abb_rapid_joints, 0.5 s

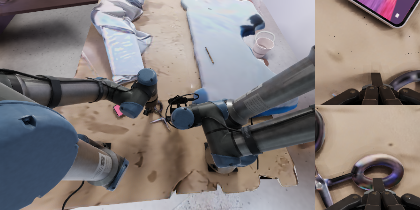R joints 10 -63 -158 -57 68 98, 197 -109 26, 38 -8 -92, 3 -99 10, 0. L joints -117 -90 -142 -38 90 -92, 245 35 15, -1 0 -100, 90 -44 -1, 0. Camera -102 -8 762, 46 1 -89, 0 -100 -1
T_ROB_R: MoveAbsJ [9.5,-63.3,-158.1,-57.2,68.5,97.5], vmax, fine, tool0;
T_ROB_R: g_MoveTo 0.1;
T_ROB_L: MoveAbsJ [-117.0,-90.3,-141.7,-38.4,90.0,-91.7], vmax, fine, tool0;
T_ROB_L: g_MoveTo 0.2;

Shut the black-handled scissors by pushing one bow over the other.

T_ROB_R: g_MoveTo 0.2;
T_ROB_L: MoveAbsJ [-119.1,-97.5,-131.4,-47.8,89.1,-84.8], vmax, fine, tool0;
T_ROB_L: g_MoveTo 0.0;
